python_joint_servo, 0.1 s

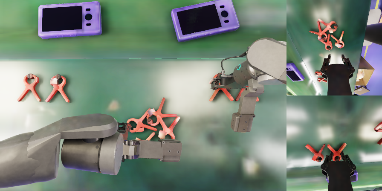R joints 90 37 -127 -79 -30 -38 36, 439 -236 19, 2 6 -100, 1 100 6, 34. L joints -84 33 106 -117 -51 68 -22, 283 50 92, 3 -9 -100, -99 11 -4, 48. Camera 301 -3 696, 17 1 -99, 0 -100 -1
right.servo_j([1.577, 0.640, -2.215, -1.376, -0.515, -0.657, 0.627])
right.gripper.move(0.034)
left.servo_j([-1.457, 0.573, 1.855, -2.041, -0.896, 1.181, -0.384])
left.gripper.move(0.048)

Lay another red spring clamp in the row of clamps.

right.servo_j([1.560, 0.648, -2.197, -1.367, -0.530, -0.664, 0.618])
right.gripper.move(0.048)
left.servo_j([-1.507, 0.499, 1.910, -2.044, -1.418, 1.186, 0.112])
